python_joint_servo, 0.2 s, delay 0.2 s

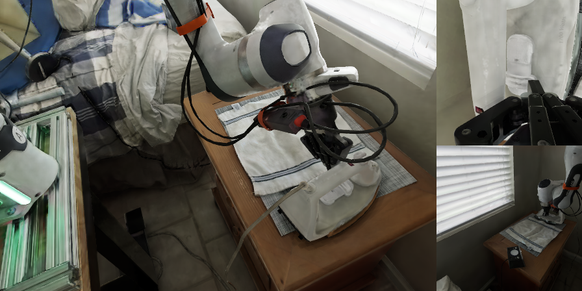R joints 10 52 -29 -110 -37 164 25, 589 -252 70, 6 -54 -84, -6 84 -54, 0. Camera 293 -495 557, 18 66 -73, 91 -40 -14
arm.servo_j([0.180, 0.915, -0.509, -1.916, -0.638, 2.857, 0.428])
arm.gripper.move(0.000)

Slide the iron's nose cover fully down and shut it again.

arm.servo_j([0.016, 0.814, -0.312, -1.823, -0.476, 2.690, 0.169])
